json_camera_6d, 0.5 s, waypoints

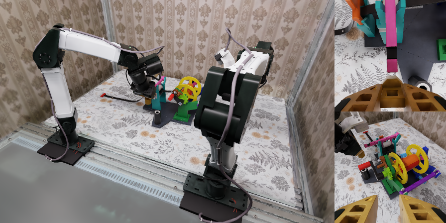R 164 -113 726, -57 -3 82, 77 -37 52, 23. L -88 -71 890, 16 41 90, 93 24 -27, 21. Camera 598, 0 -82 -58
{"right": {"position": [0.164, -0.113, 0.726], "rotation": [-0.286, -0.929, -0.236, 0.770, -0.369, 0.521], "gripper": 0.023}, "left": {"position": [-0.088, -0.071, 0.890], "rotation": [0.323, -0.880, 0.348, 0.933, 0.235, -0.271], "gripper": 0.021}}

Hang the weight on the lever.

{"right": {"position": [0.164, -0.113, 0.726], "rotation": [-0.284, -0.930, -0.234, 0.770, -0.367, 0.522], "gripper": 0.023}, "left": {"position": [-0.079, -0.077, 0.897], "rotation": [0.315, -0.881, 0.352, 0.934, 0.221, -0.282], "gripper": 0.000}}
